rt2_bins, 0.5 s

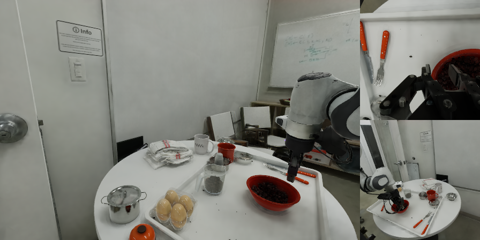R 469 -59 101, 3 -21 -98, -6 98 -21, 36. Camera 422 612 424, 62 -74 -24, -76 -64 3

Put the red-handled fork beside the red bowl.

0 124 73 126 140 130 109 150
